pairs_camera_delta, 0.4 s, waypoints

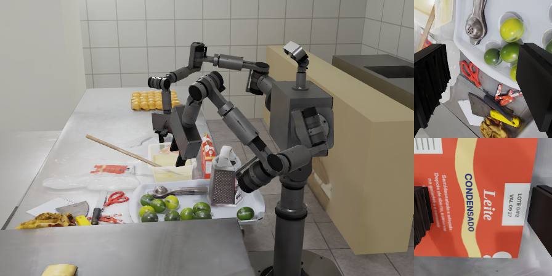R -171 41 2100, 4 94 33, -90 -11 42, 71. L -93 55 1451, -23 61 76, 32 79 -53, 51. Camera 774, 0 -94 -34

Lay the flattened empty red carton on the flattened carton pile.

R: position x=+13 y=-2 z=+7 rotation rx=+0.0 ry=+0.2 rz=+0.2 grip=+1 | L: position x=+0 y=+0 z=+0 rotation rx=-0.1 ry=+0.2 rz=-0.1 grip=-1
